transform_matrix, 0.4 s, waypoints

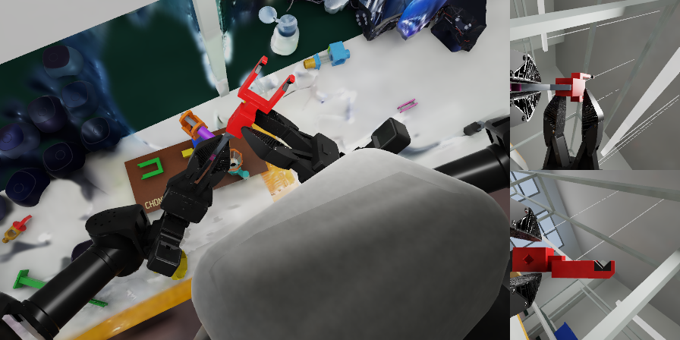R 312 -17 380, 62 67 42, 76 -35 -55, 38. L 314 32 322, 42 -71 56, -63 -67 -39, 8. Camera 145 34 873, 19 -7 -98, -34 -94 0
right matrix: 0.220 0.757 0.616 0.312 -0.656 -0.353 0.668 -0.017 0.722 -0.550 0.419 0.380; gripper: 0.038
left matrix: -0.656 -0.629 0.417 0.314 0.190 -0.673 -0.715 0.032 0.730 -0.390 0.562 0.322; gripper: 0.008

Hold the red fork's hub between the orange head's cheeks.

right matrix: 0.225 0.749 0.623 0.289 -0.651 -0.360 0.669 -0.043 0.725 -0.555 0.406 0.360; gripper: 0.039
left matrix: -0.657 -0.629 0.416 0.314 0.192 -0.673 -0.714 0.032 0.729 -0.389 0.563 0.322; gripper: 0.000
